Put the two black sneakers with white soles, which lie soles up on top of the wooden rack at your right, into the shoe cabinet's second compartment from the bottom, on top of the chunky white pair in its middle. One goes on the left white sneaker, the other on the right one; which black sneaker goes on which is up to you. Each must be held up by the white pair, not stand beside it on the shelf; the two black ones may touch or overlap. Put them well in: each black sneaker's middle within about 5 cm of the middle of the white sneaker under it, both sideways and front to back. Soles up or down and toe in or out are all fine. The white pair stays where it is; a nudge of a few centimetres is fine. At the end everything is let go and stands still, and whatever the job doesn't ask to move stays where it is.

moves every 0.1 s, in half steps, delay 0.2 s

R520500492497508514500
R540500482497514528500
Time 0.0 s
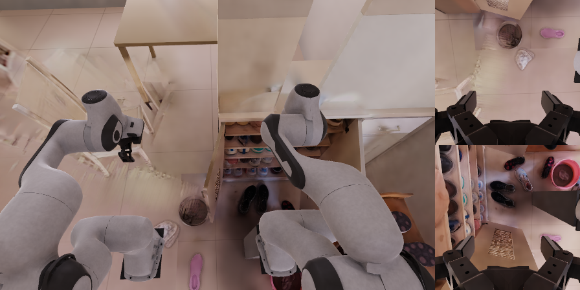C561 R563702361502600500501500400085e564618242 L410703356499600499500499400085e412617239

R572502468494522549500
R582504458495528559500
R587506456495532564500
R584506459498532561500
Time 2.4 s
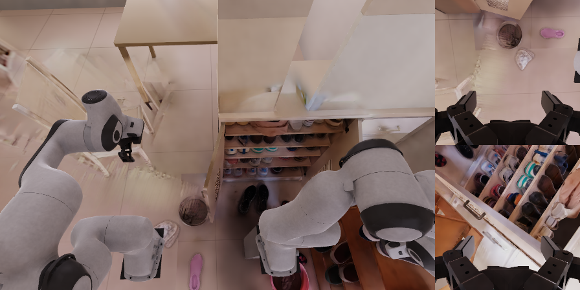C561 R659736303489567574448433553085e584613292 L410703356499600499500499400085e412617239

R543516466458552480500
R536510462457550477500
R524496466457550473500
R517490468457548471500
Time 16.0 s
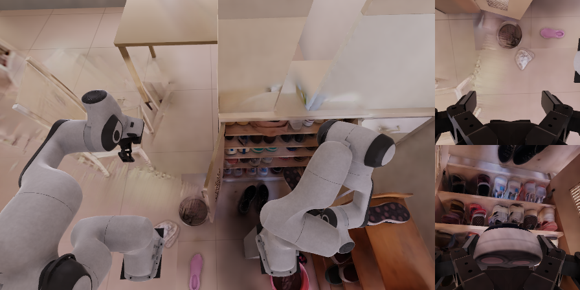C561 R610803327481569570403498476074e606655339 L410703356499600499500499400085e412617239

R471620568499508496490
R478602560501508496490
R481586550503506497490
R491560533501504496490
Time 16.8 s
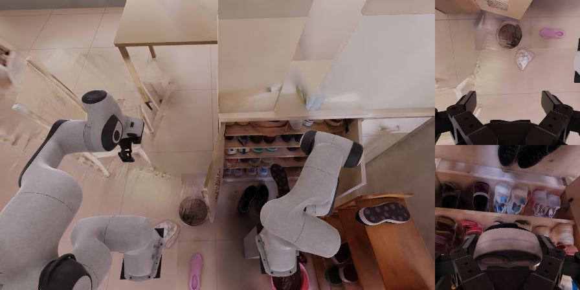C561 R600839348488569571402501482074e605685349 L410703356499600499500499400085e412617239

hold
hold
hold
R496540511503502499490
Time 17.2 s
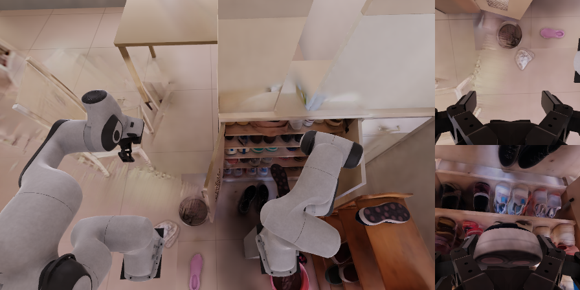C561 R600839348488569571402501482074e606687349 L410703356499600499500499400085e412617239

R495584520504502499490
R492604544506504500490
R492592561506506502490
R493544590504508501490
R491522601502508501490
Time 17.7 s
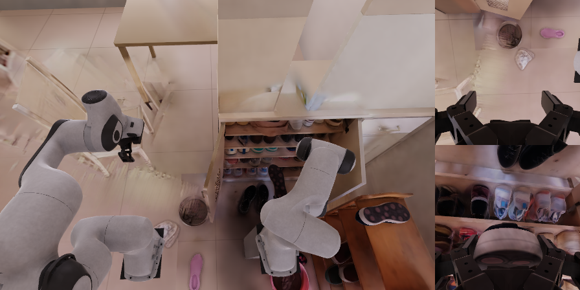C561 R599854354490566574401502485074e605699349 L410703356499600499500499400085e412617239

R486508603500508500490e494490504
R486506599498508499490e499492502
R491504601498508499490
R494502599500508500490
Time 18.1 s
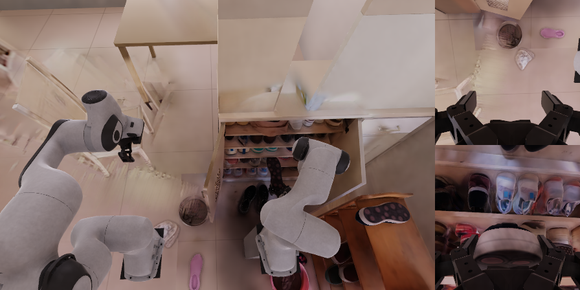C561 R596858375493565576401501490074e602702350 L410703356499600499500499400085e412617239

R486506599500508500490
R485506600498506499490e488512504
R489508602498506499490e494518500
R495506602498506499490
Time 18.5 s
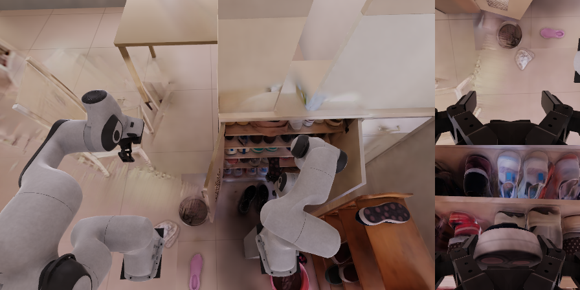C561 R594858396497565576400501495074e600701351 L410703356499600499500499400085e412617239

R498508592
R491508588
R495514566e485536499
R500520544e496540492
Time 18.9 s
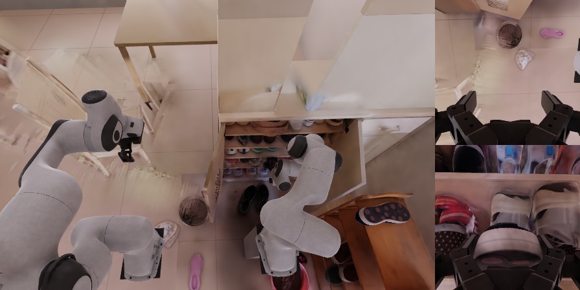C561 R593858417500565576400502498074e598705352 L410703356499600499500499400085e412617239

R501524522
R501518517
R496508511499500502514
R496504505499500502511
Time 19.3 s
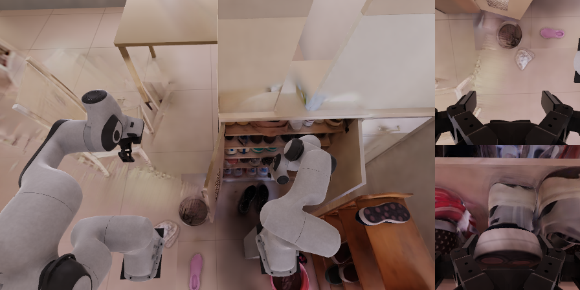C561 R593861425500565576400502499074e596710352 L410703356499600499500499400085e412617239

R498504499500500500511
R498504499500500500506e511508493
R499504497e511508493
R499504497
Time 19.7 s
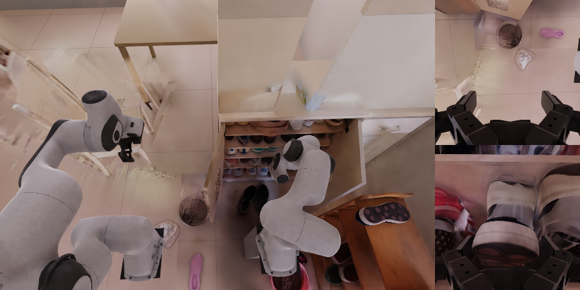C561 R593861427500565576400502498085e595712351 L410703356499600499500499400085e412617239

R498504499
R495502503
hold
hold
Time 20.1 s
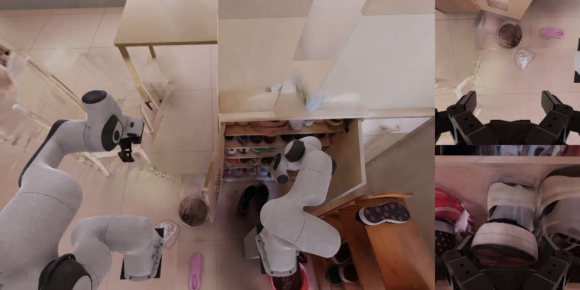C561 R593862427500565576400502498085e596712351 L410703356499600499500499400085e412617239

hold
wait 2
R501498473
R501496448
R501492411
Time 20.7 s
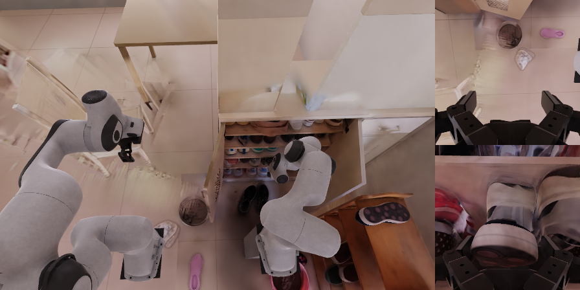C561 R592862427500565576400502498085e596712351 L410703356499600499500499400085e412617239

R499490396
R504480377504496499500
R510470366509492499500e563464469
R522452362512488496500e570458462
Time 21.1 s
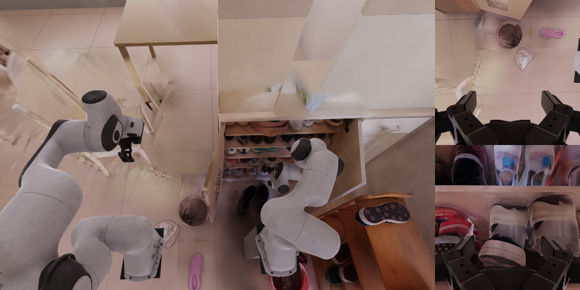C561 R592862408500566575400501498085e603707348 L410703356499600499500499400085e412617239

R525442365515488492500
R525432371513490492500
R519428376513490494500
R520422380508492494500
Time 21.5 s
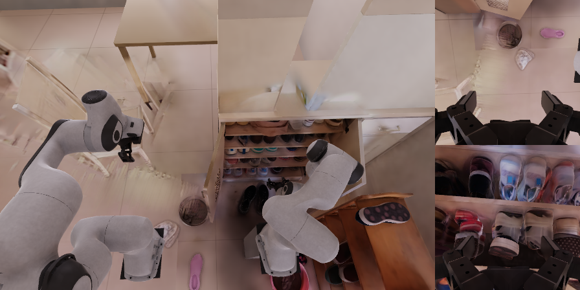C561 R596853379496560580401506491085e615699341 L410703356499600499500499400085e412617239

R524420379508494496500
R522414381505498497500
R521412382
R524410386500502500500e520440471
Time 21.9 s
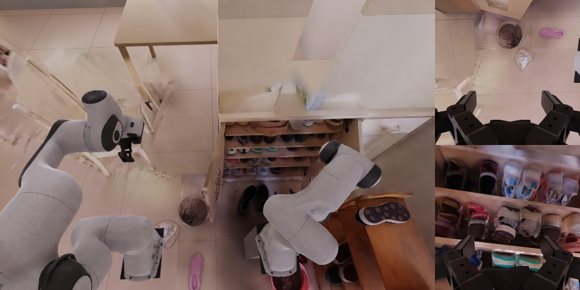C561 R601839353494556583401510486085e623690335 L410703356499600499500499400085e412617239

R527410389497502501500e516436472
R530408392495504503500
R532406393492508506500
R542402396489512507500
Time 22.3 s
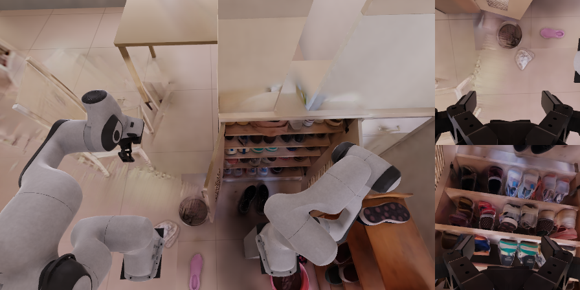C561 R605824331495556582401510487085e628680329 L410703356499600499500499400085e412617239

R544402401487512508500
R552400410482516511500
R557400414479520512500
R564396424475528511500
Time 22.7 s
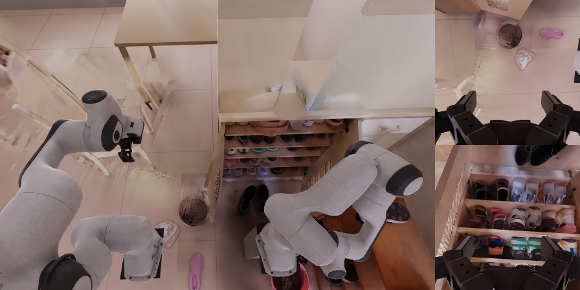C561 R615803306500565576400504496085e627660320 L410703356499600499500499400085e412617239

R571398429473536512500
R577400446475546511500e372360448
R585404461478554507500e358370426
R584416482484558503500
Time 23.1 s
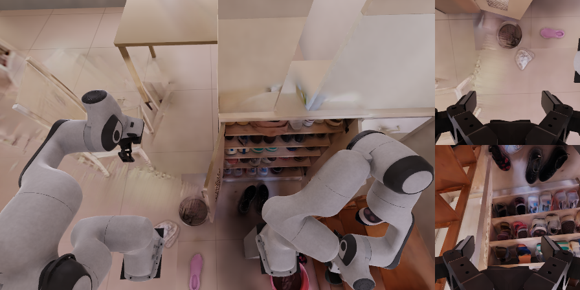C561 R631783288511578561402497521085e610634313 L410703356499600499500499400085e412617239

R577426497489558502500
R576428519494558498500
R581420528497564495500e393496565
R592400552506568487500e372518609
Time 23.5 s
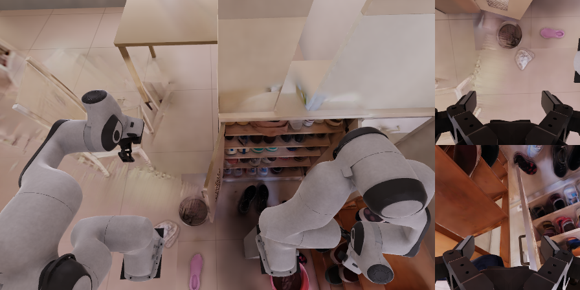C561 R647768284529584546416499554085e588615299 L410703356499600499500499400085e412617239

R601384575510570482500e358528612
R584388583513558479500e370528578
R550414570510540482500
R523456527511526491500
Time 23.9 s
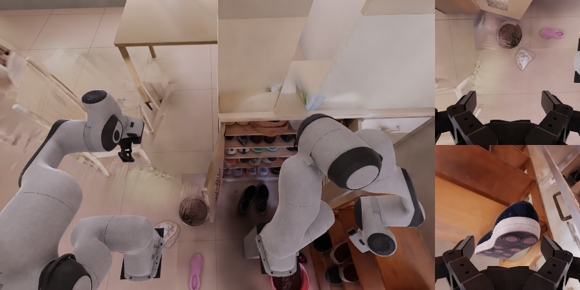C561 R667747294554579529450502587085e566617314 L410703356499600499500499400085e412617239

R521466513508516494500
R508484509505508497500
R496498507
R492506497
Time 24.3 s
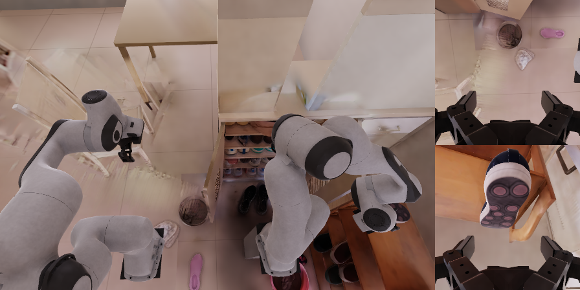C561 R673736301564573523466500594085e554620318 L410703356499600499500499400085e412617239

R495504496
hold
R498502499
R498502499
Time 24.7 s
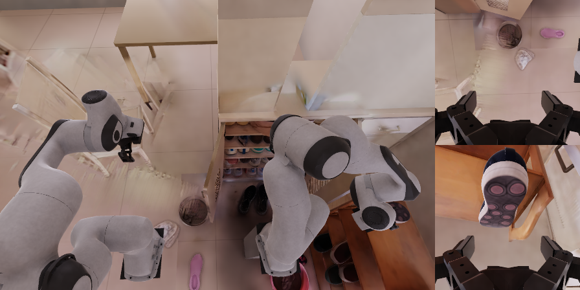C561 R673736302565573523467500594085e553620318 L410703356499600499500499400085e412617239

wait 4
R501530498
R502560494500502500500
R504580493
R510574495
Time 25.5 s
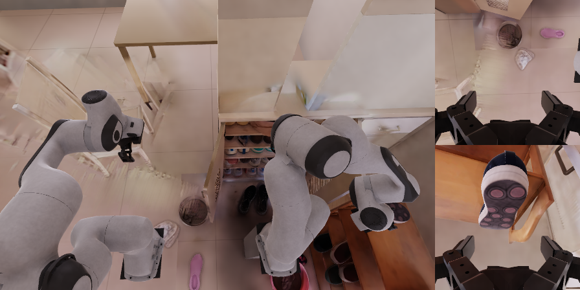C561 R672740302565573522467500595085e556621320 L410703356499600499500499400085e412617239

R506564502
R501558504
R501552503
R501554503
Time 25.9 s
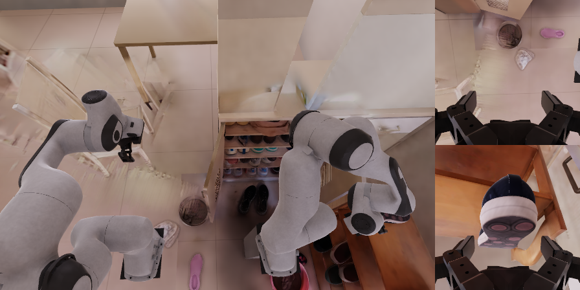C561 R673754300565573522468499595085e570624326 L410703356499600499500499400085e412617239

R502548501
R501540503
R503526505
R501520503
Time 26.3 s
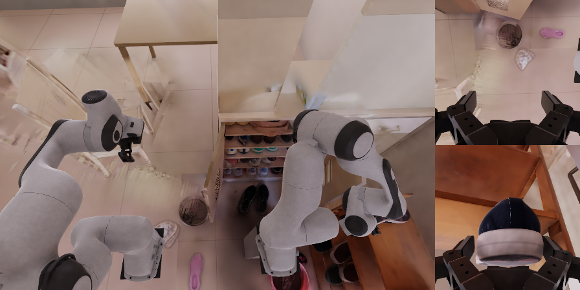C561 R673763300565573522468500595085e576631333 L410703356499600499500499400085e412617239

R502508501500502500460e497514514
R499502502499502502460e493508508
R499498504499500502461
R498500506499500502465
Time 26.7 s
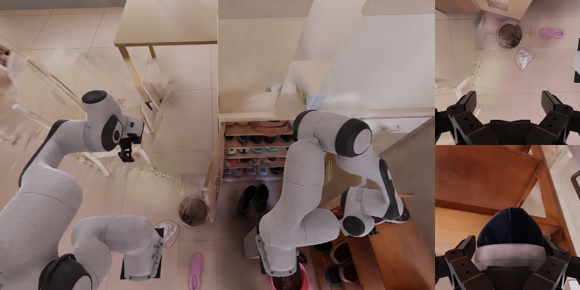C561 R674767300565573521469500595080e578635336 L410703356499600499500499400085e412617239

R499500504500500500465
R499500504500500500465
hold
hold
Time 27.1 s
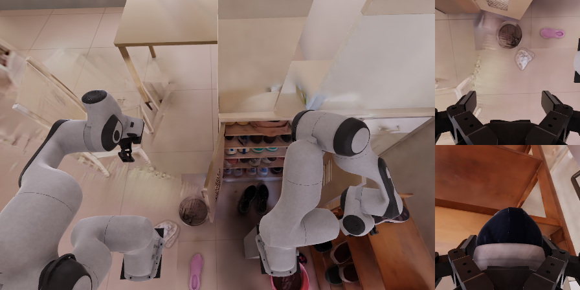C561 R674767300565573521469500595078e577635337 L410703356499600499500499400085e412617239

hold
R500486500
R501474498
R500442494
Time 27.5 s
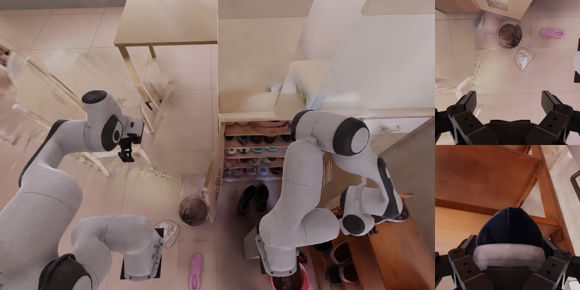C561 R673766301565573521469501595077e576634336 L410703356499600499500499400085e412617239

R501420492503500497490
R499408496
R496412499501500496490
R498434499
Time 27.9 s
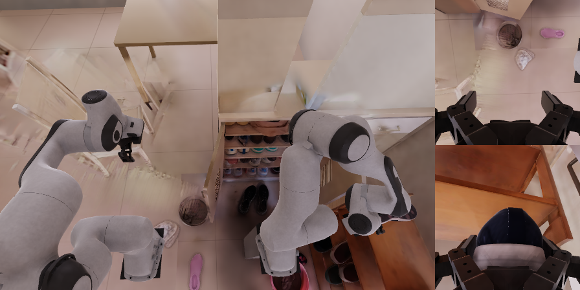C561 R674754300566572522469500595077e570627329 L410703356499600499500499400085e412617239

R497454501
R497482495
R500492494
R501500496
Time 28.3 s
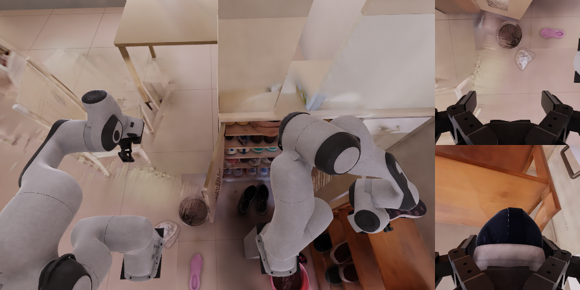C561 R673742301567571522469500595077e560621321 L410703356499600499500499400085e412617239

hold
hold
hold
hold
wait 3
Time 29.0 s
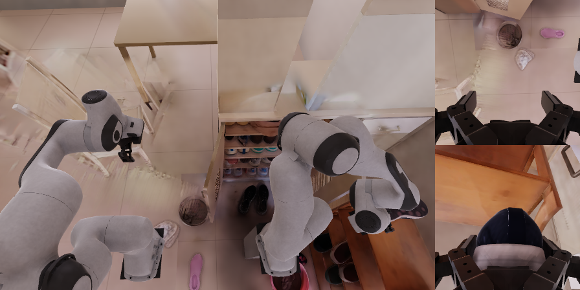C561 R674742300567571522469500595077e559621321 L410703356499600499500499400085e412617239

R508478515502488494490
R514456528504476489490
R515416549508460482490
R507396561509450480490
R490386579509446480490
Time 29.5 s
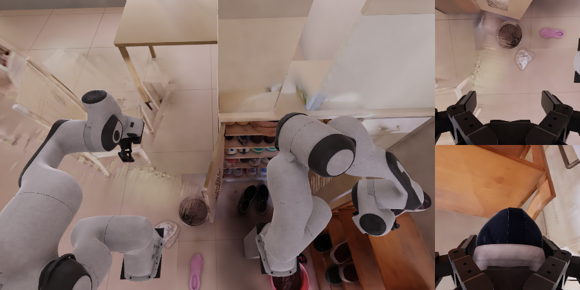C561 R676735305567567532457501590077e555621320 L410703356499600499500499400085e412617239

R475392580505448485490
R448412590499448489490
R435422592497450490490
R415456596493454496490
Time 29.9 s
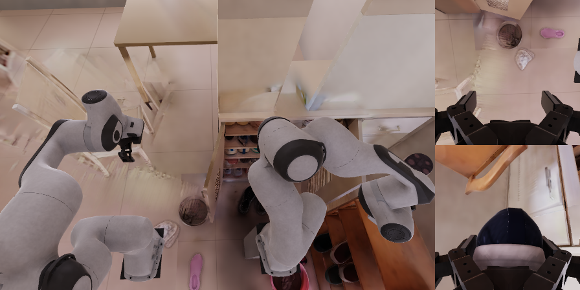C561 R674713322557556560425506566077e539624318 L410703356499600499500499400085e412617239

R404476596492454499490
R398512590487458502490
R402532583485460501490
R411574563480464502490e474506476
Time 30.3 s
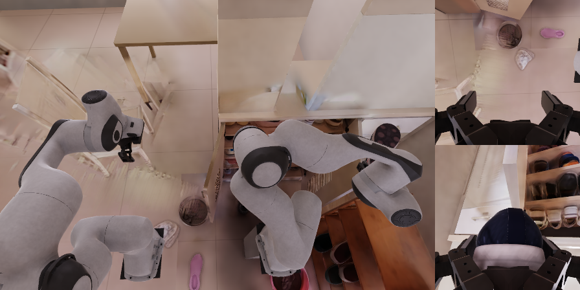C561 R656705343535559573407512535077e523631316 L410703356499600499500499400085e412617239

R423596552480468504490e499490485
R442618529480474504490
R451622519480478502490
R458628507482480502490
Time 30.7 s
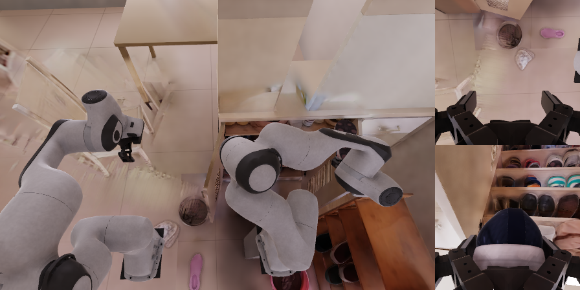C561 R637722355514571569401512507077e518633313 L410703356499600499500499400085e412617239

R460628501486482504490
R460628495490482505490
R459628490490480505490
R453628488492480506490e608502562
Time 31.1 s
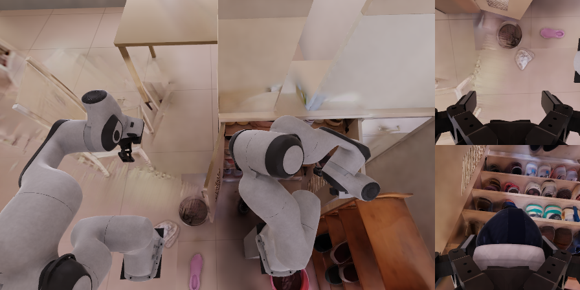C561 R626749356501580560401509490077e530629319 L410703356499600499500499400085e412617239

R451628490494482504490e587532578
R447626488498482506490
R443628489500480506490
R442630491504482508490
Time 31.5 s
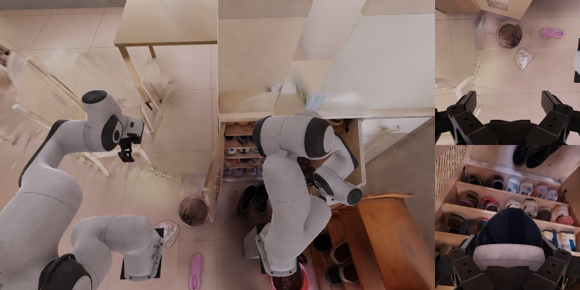C561 R615775353488583555403503475077e549632332 L410703356499600499500499400085e412617239

R444626496508484509490e542616582
R444622496510486508490e552610564
R447622495511490506490
R441624493513492505490
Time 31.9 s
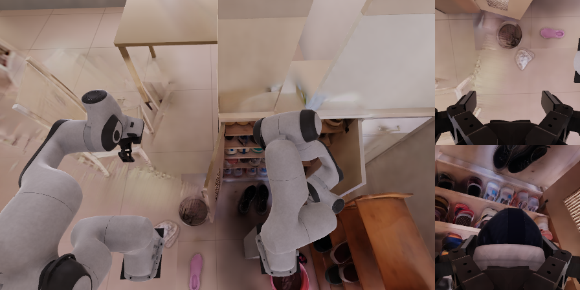C561 R602802350475580554408497462077e555656351 L410703356499600499500499400085e412617239

R436624491513492505490
R445606494514494503490
R457588496515496501490e537590508
R473556499511498499490e535556501
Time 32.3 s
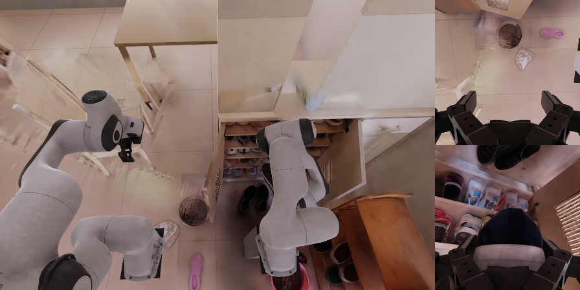C561 R588827348468574559411496455077e563680360 L410703356499600499500499400085e412617239

R481540500508500501490
R495516503
R497504503
R502496501
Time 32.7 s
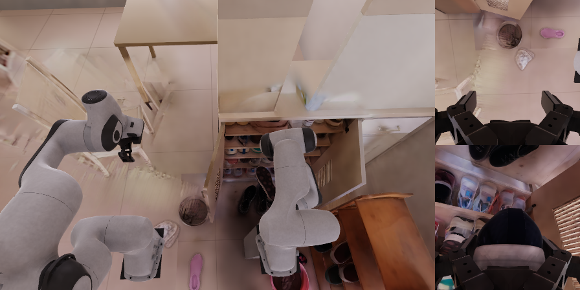C561 R582839347466570563411498454077e568693360 L410703356499600499500499400085e412617239

R504494501
R502496501
R501496503
hold
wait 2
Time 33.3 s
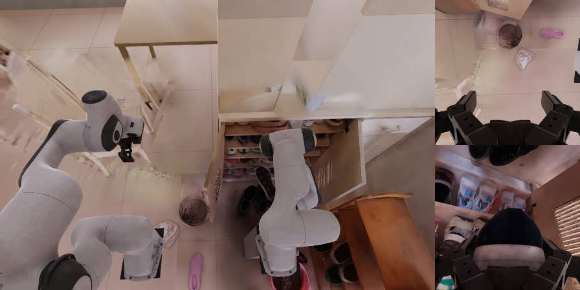C561 R582839347466569564411499454077e568694360 L410703356499600499500499400085e412617239

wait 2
R497536508
R497574514502502501490
R492596531501506503490
R492586544503508503490e549554487
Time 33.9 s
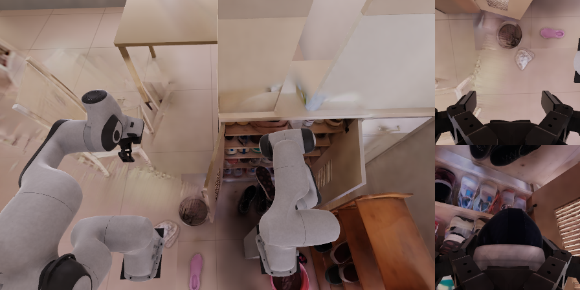C561 R582842348466569564411499454077e569696360 L410703356499600499500499400085e412617239

R489552568504508501490e553514493
R489534583504510499490
R483518581502512501490
R474512582502512501490e515486499
